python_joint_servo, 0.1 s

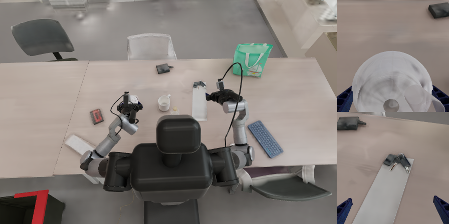R joints -22 -39 -11 -105 -46 68 -96, 537 -327 228, 80 20 -57, 24 -97 0, 103. L joints -18 43 -20 -128 5 73 42, 488 234 208, 85 3 -53, 3 -100 -1, 94. Camera -167 24 1309, 46 -3 -89, -5 -100 1
right.servo_j([-0.389, -0.679, -0.198, -1.839, -0.810, 1.181, -1.669])
right.gripper.move(0.103)
left.servo_j([-0.322, 0.758, -0.348, -2.230, 0.091, 1.274, 0.729])
left.gripper.move(0.094)

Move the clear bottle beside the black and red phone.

left.servo_j([-0.336, 0.774, -0.321, -2.221, 0.152, 1.304, 0.736])
left.gripper.move(0.054)
